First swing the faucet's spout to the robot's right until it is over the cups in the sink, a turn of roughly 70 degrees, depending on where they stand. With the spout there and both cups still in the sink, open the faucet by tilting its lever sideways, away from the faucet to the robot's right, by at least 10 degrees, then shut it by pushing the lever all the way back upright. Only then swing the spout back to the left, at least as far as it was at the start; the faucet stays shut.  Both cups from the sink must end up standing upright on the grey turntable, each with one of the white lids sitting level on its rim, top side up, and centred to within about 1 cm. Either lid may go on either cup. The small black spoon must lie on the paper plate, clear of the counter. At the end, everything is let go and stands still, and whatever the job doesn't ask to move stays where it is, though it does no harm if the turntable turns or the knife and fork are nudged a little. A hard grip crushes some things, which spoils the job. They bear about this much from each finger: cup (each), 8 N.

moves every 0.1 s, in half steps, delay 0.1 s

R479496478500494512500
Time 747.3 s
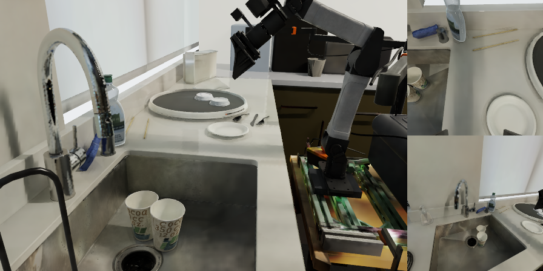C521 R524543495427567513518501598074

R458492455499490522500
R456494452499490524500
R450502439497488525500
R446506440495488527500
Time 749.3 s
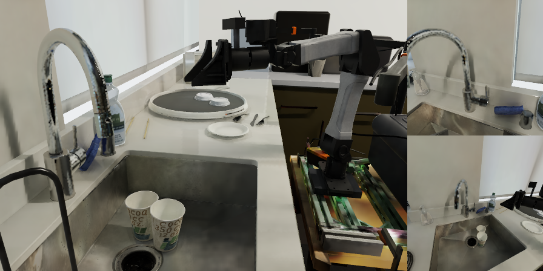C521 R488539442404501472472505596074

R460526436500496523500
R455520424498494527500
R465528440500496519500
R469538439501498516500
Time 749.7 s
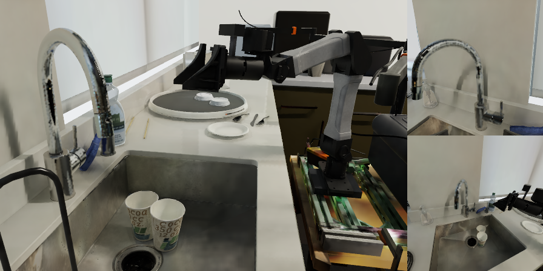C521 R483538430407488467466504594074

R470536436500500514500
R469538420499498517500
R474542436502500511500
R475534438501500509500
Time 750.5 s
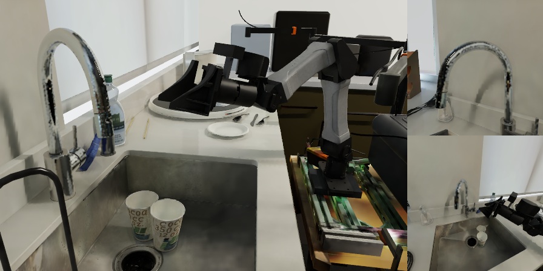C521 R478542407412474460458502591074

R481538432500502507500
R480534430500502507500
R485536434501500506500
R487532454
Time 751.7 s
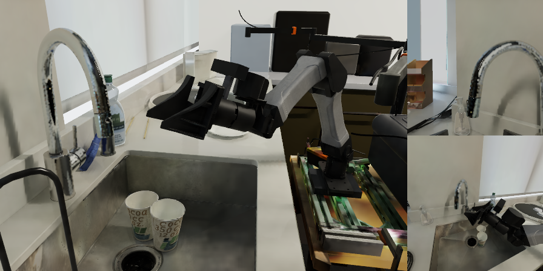C521 R476544389417464458454501589074

R490542476505504497500
R491542482505504497500
R490542487505504497500
R489542490504504495500
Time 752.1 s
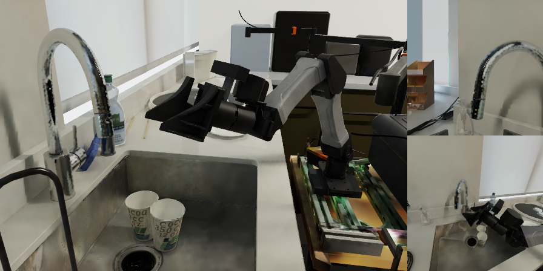C521 R476544387417463457454501589074

R487542491506504494500
R487542491506504494500
R490540492506504494500
R494528494504502495500
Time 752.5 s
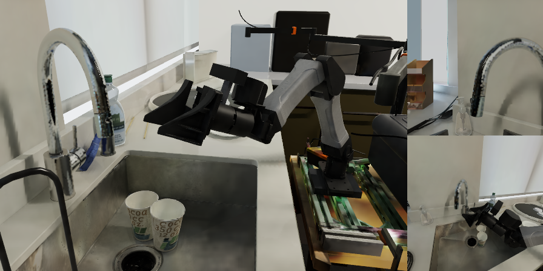C521 R474547386416465458455500589074

R499512498
hold
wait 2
R476500492504500495500
R451502481507500493500
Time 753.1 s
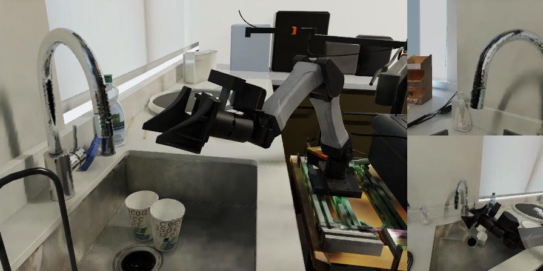C521 R474549385416466458455500589074

R426498473507500493500
R420508470510500489500
R439530482512500485500
R442536487512500485500
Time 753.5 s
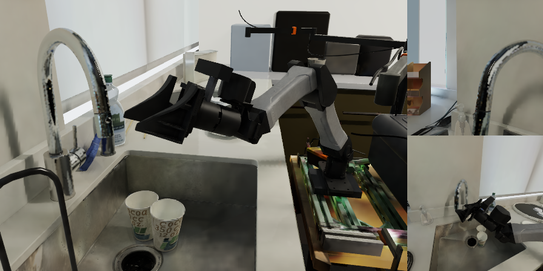C521 R464541380417463459456501590074

R446534489510500486500
R453526489508500490500
R459526490508498490500
R462526493508498490500
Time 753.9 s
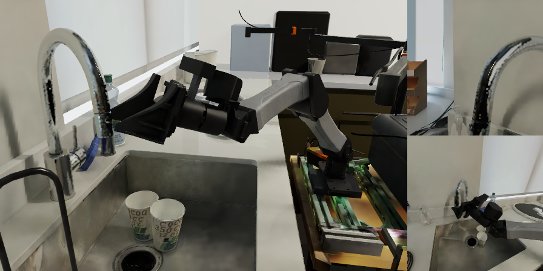C521 R458541378416464460457500590074

R467524492508498490500
R467524492506498491500
R467524492506498491500
R467520492506498494500
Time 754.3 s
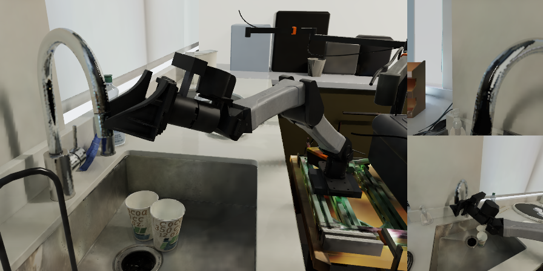C521 R455538376416463461457501590074

R469522496506498494500
R476528499507498493500
R481534500506498491500
R484538501508496490500
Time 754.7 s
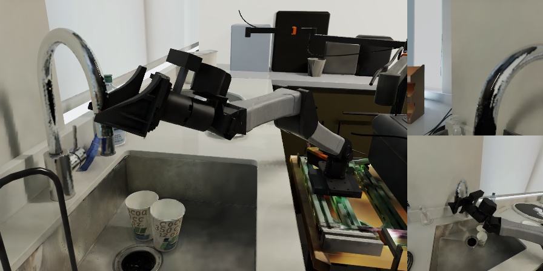C521 R453536375416462461458501591074

R487534501506496491500
R487532501507496493500
R487530501506496494500
R488528500506496494500
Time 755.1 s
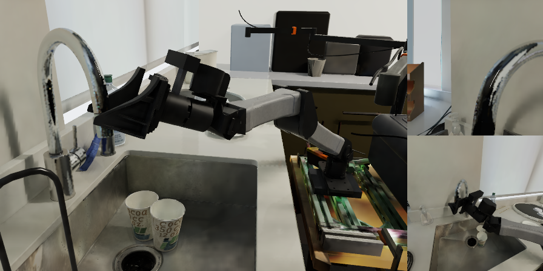C521 R452538376416463461458500591074

R492524498504496495500
R499514494
R505502492
R506494494
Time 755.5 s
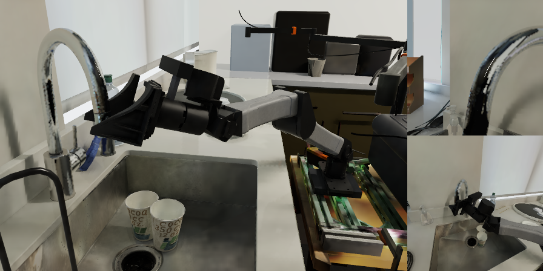C521 R450542376415467459457499590074

R505494497
R503494498
R502494499
R503494501
R501494502
R501494502
R501496502
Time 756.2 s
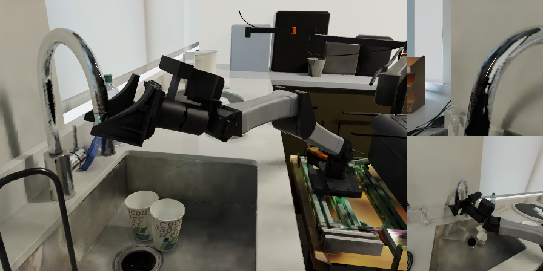C521 R451542376415467459456499590074

R501496502
R501496502
R501496502
R501496502
R499496503
R499496503
R501496502
R501496502498500501495
R501496502498502501495
R501496502498502501494
R501496502498502501494
R499496503498500501494
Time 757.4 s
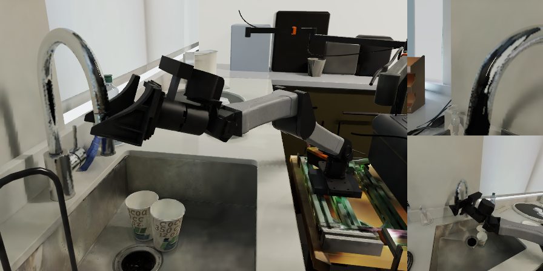C521 R451542376415467459456499590059

R499496503500500500494
R501496502500500500495
R502496499500500500494
R500496500500500500494
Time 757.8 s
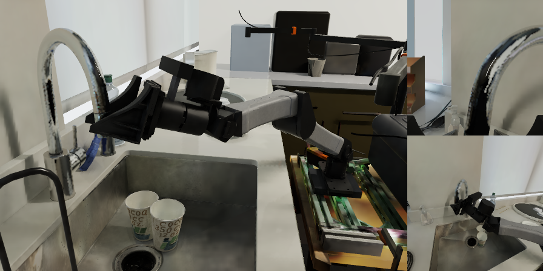C521 R450542376415467459456499590055

R501496502500500500494
R501496502500500500494
R501496502500500500494
R501496502500500500494
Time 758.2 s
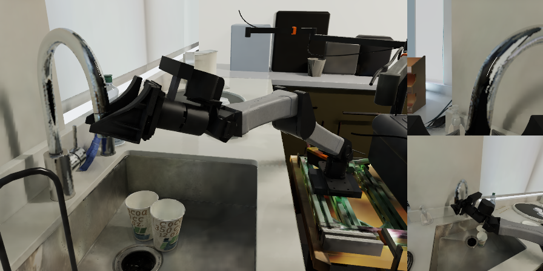C521 R451542375416467458456500590037

R499496503501502502494
R499496503501502502494
R499496503501502502494
R499496503501502502495
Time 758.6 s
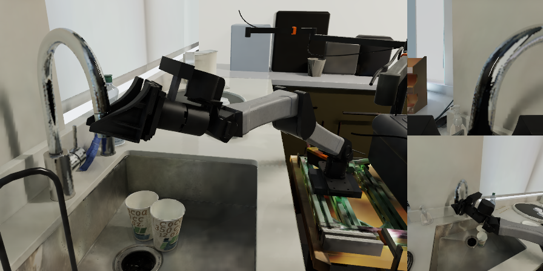C521 R451542375416467458455500589031

R501496502501502502495
R505496508501502502507
R511494514
R518494524502500499500
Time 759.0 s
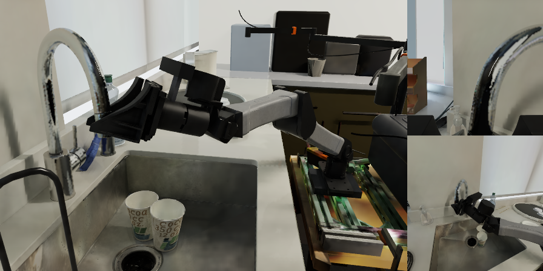C521 R452542376416466458455501589030

R524492530
R530490540503498498500
R535488549
R541486562504498500500
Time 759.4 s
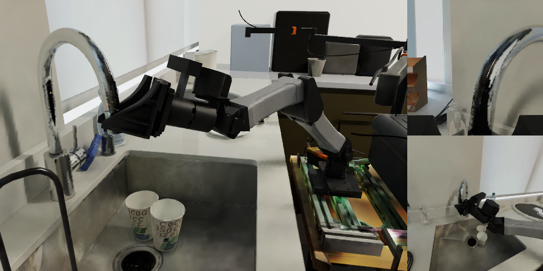C521 R455542380415468458455502590030

R542484575504496500500
R529482555
R527480559504496502500
R528478567503494501500
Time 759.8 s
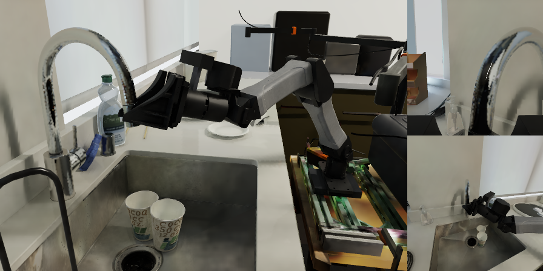C521 R461542390414472457455501589029

R525478562
R522476569503494501500
R522476573501494502500
R520476566
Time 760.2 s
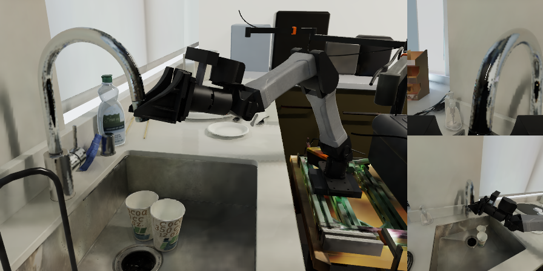C521 R465542399415475454452500588028

R517474572499494503500
R513474577498492501500
R510474569498492501500
R507474571498492501500
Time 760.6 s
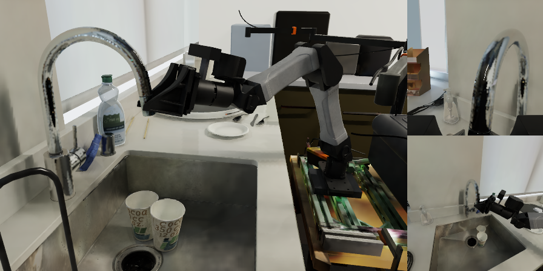C521 R467542409416477450449500586029

R502474567498492501500
R500474571
R500474564498498501500
R498474560498500501500
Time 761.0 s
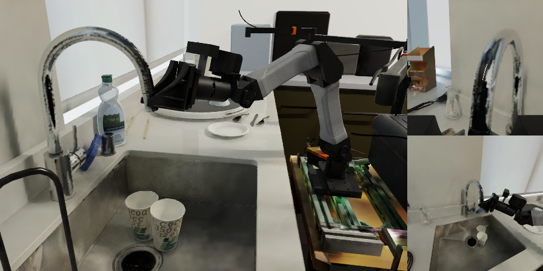C521 R468542415419478445444500583028

R496472557497500502500
R496472557497502502507
R495472555
R493472556497506502500
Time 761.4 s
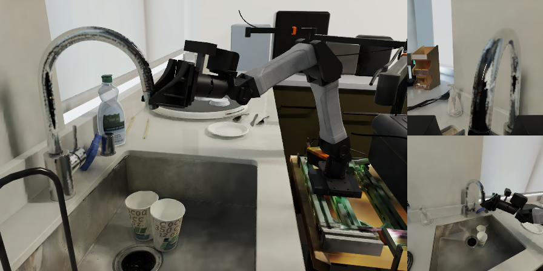C521 R467542418421479442440500580028

R492472555497506502500
R493472556497506502500
R492472555497506502500
R492472547497508502500
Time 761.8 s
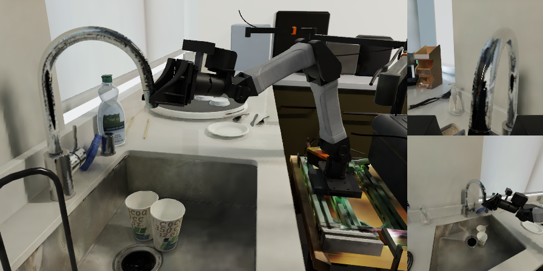C521 R467542421423480440438501579028

R493472542498510504500
R493472538498510504500
R493472538498512504500
R493472538498512504500
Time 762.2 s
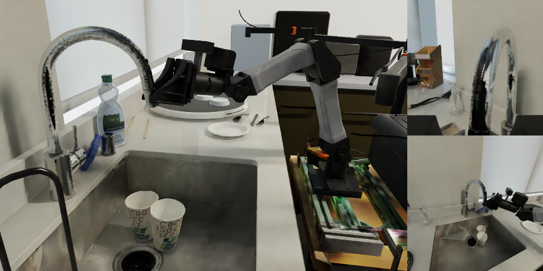C521 R467543422423480439438501578028

R493472535498510504500
R495472527497510507500
R496472517497508507500
R498474508496506509500
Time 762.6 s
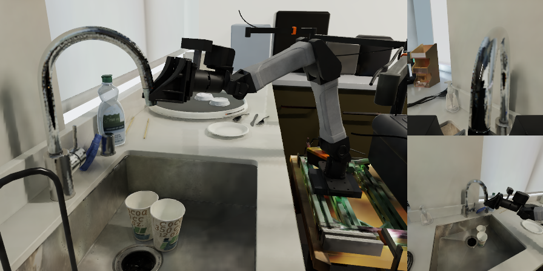C521 R466542425421482441440502580027

R499474506496504509500
R499474506496504509500
R499474506495504508540
R499476506497504507540
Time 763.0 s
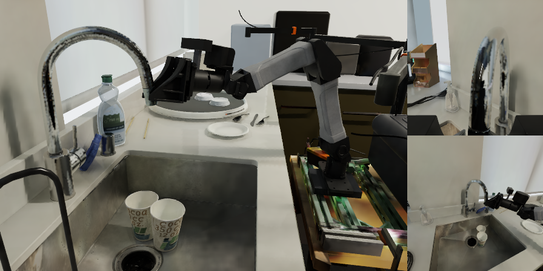C521 R466542426420481443441502581033

R504484495499498506535
R508510471503490498514
R506534461504486491500
R504542462504486488500
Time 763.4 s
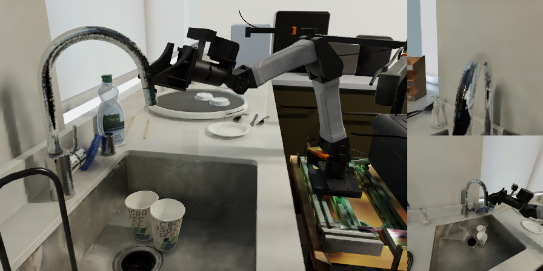C521 R465534432418472450448500585072

R504542465504486488500
R500540474504490488500
R521538499504492491500
R540534519502492496500
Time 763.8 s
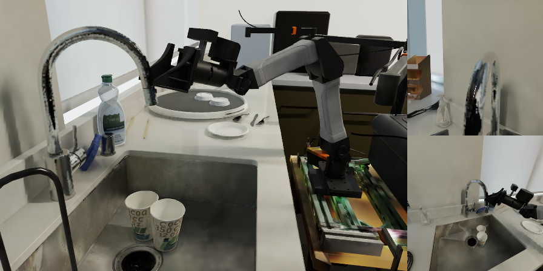C521 R467534428420473446444500583072

R555542543500498500468
R566530560496502509468
R538516568493508519480
R510512565492512524500
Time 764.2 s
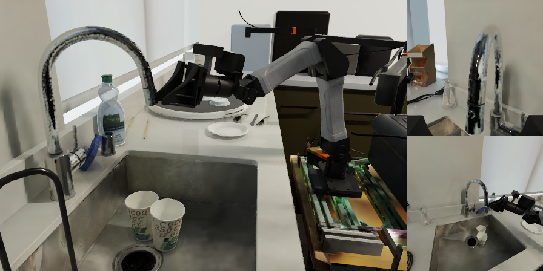C521 R473547434419479445444501583036

R492516552490514522505
R479542542493514516500
R466576540494514506500
R458598543494516499500
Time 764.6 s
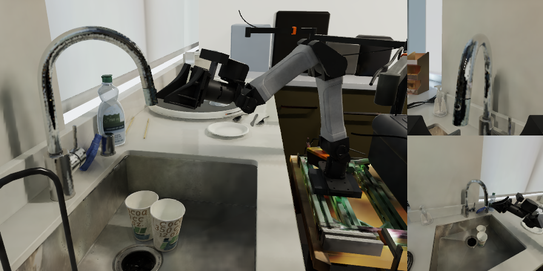C521 R471549438420469448447497585040

R465582543494516499500
R461570539494520499500
R453560534494522501500
R442564532494522499500
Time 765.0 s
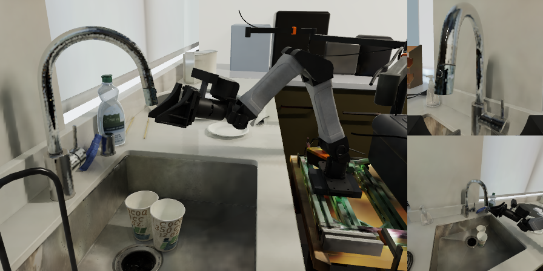C521 R466562441417472452451499587040

R427558527494524499500
R419546522496526500500
R427528520498524504500
R424528514498524504500
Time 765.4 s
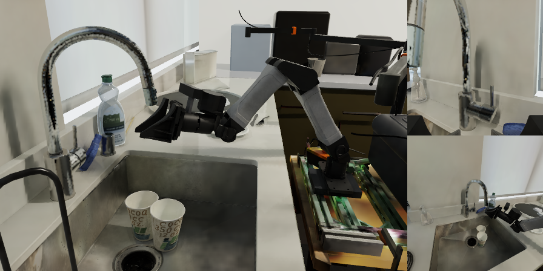C521 R454571443413473459458501591040

R422538507498522501500
R428542502499520498500
R433552502500520493500
R439554505501520490500
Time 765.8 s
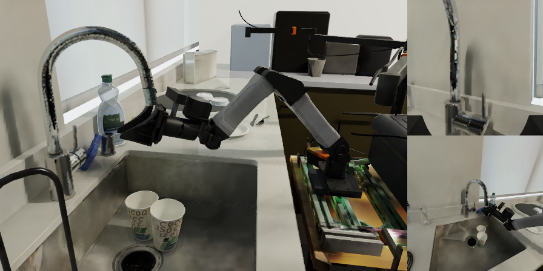C521 R443572441412469465463500593040

R440550507500518493500
R449550508500516493500
R464550511501514490500
R470548512501514490500
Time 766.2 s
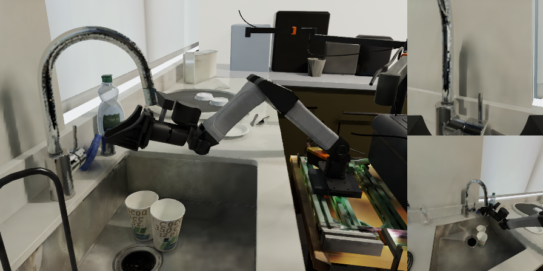C521 R436574439411468468467500594040

R472542508500512493500
R471536506500512496500
R473540505501510494500
R475544506500510493500
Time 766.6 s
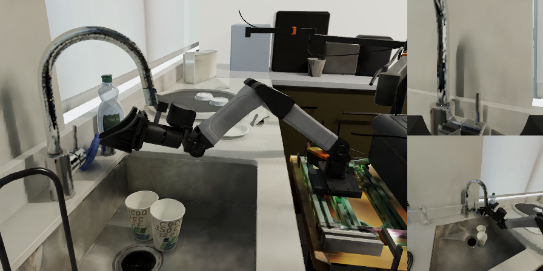C521 R433574439411467470468500595040

R475544509500510493500
R475544509500510493500
R479542508500510493500
R485542510499510491500
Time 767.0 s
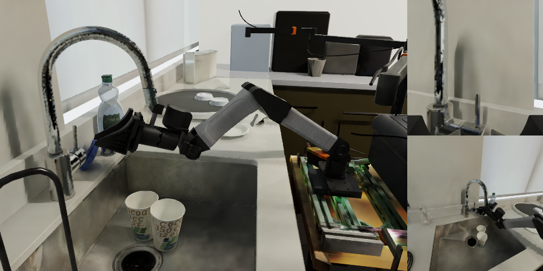C521 R430574438411466471469499595040

R490542511499508491500
R492538510500508493500
R492538510500508493500
R491538513500508493500
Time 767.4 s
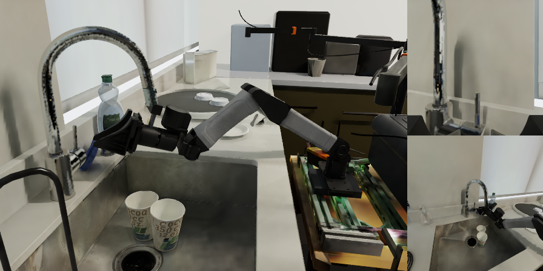C521 R430575438410466472470500595040

R492534510500506493500
R495524508501504494500
R498510504
R499496503
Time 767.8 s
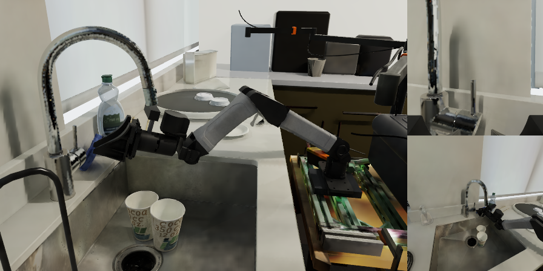C521 R429580439408470474472500596040

R501494502
R500494500
R500494500
R500494500
R500494500
R501494502
R500494500
R500494500
R500494500
R502496499
hold
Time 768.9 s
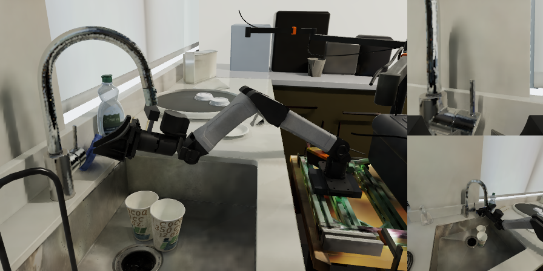C521 R429580439408469474473500596040

hold
R490484492498496504500
R479470485496494509500
R468462480496492512500
R465476477495492508500
R466508479497492499500
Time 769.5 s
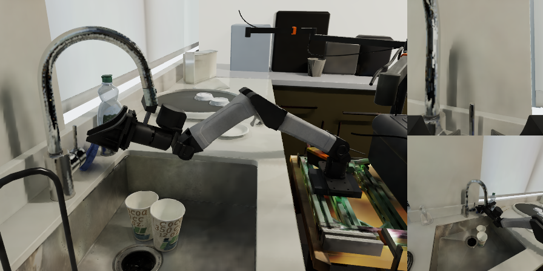C521 R424568439412459475473499596040

R470532479499492491500
R476548480501494487500
R478544481501494487500
R480534479501494490500
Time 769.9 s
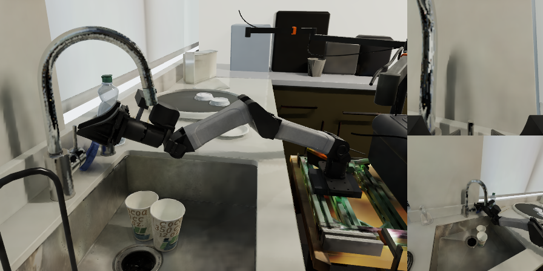C521 R421567438413458475473499596040

R483522480499494494500
R487518480498494497500
R491524482500494496500
R494534483500494493500
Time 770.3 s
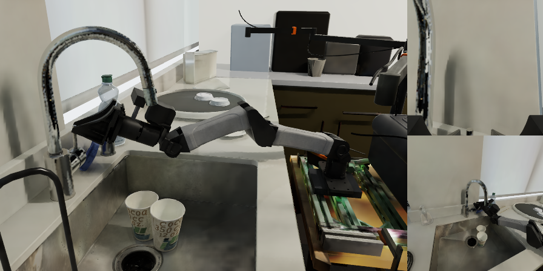C521 R418564437414456475473499596040

R497542483501494490500
R497540483499494491500
R497538483500494493500
R498536485500494493500
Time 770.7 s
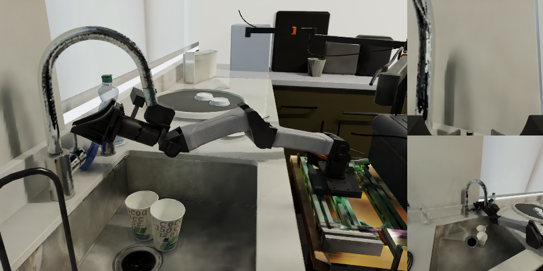C521 R418566437413457475472500596040

R500526488500494493500
R502508492
R503496498
R503496501
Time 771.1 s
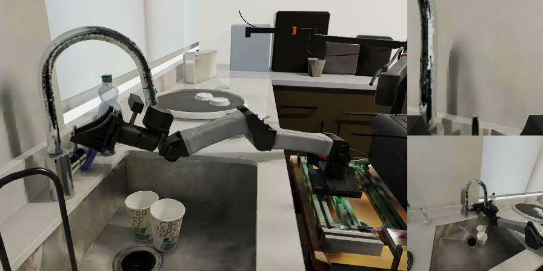C521 R418570435412460473470501595040

R501494502
R502486503
R502478503
R502480503
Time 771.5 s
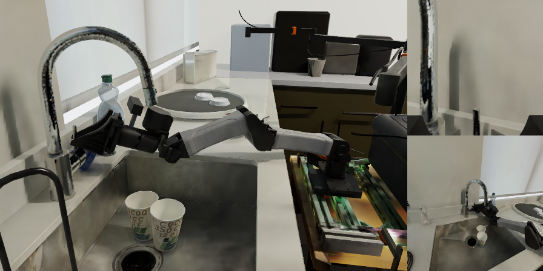C521 R417572435412462472469501595040

R502480503
R502480503
R502480503499500506460
R502480503499500506460
R502482503499500506473
R503482501499500506493
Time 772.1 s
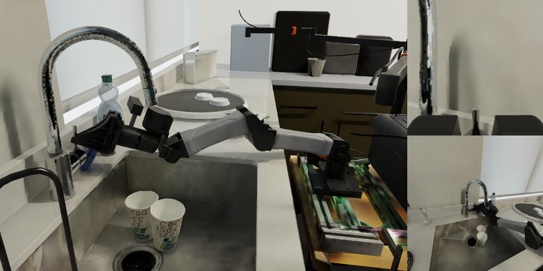C521 R417572435412462472469501595007

R503480501499500506493
R503482501499500506493
R502484511489496502493
R503488517480492498493
R504488514480492498493
R505490511475488497493
R505492516469486496493
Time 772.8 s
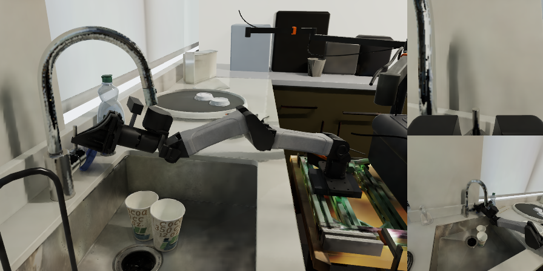C521 R418573435412462471467506594007

R504492518466486495493
R506494520462486493493
R505494523461486494493
R506490520469488496493
